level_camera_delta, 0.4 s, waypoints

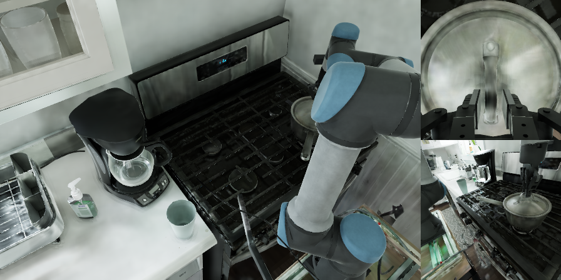R 411 800 881, 0 100 -1, 100 0 1, 22. Camera 991, 0 75 66, 100 0 0

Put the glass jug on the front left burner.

R500488500501500500518
